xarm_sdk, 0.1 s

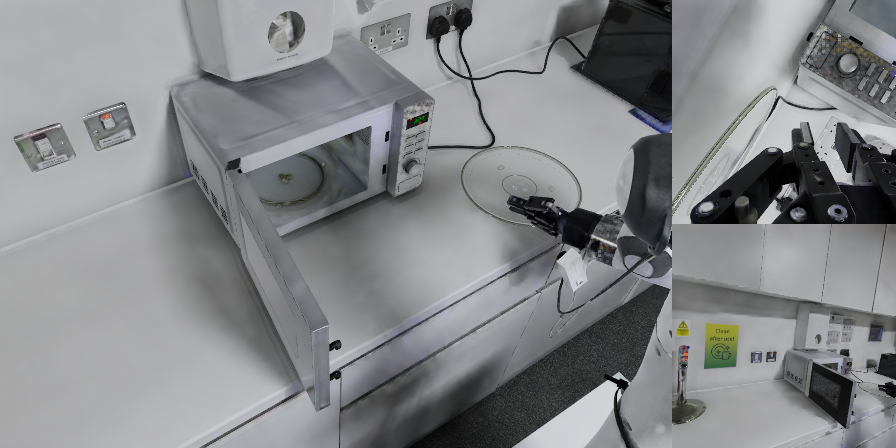R 485 -260 77, 95 25 -20, 4 51 86, 25. Camera -6 468 869, 58 -35 -73, -52 -86 0
arm.set_servo_cartesian([485.4, -260.4, 77.4, 102.8, 27.9, 111.1])
arm.set_gripper_position(238)

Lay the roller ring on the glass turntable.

arm.set_servo_cartesian([497.9, -218.5, 79.5, 104.9, 32.0, 114.0])
arm.set_gripper_position(234)
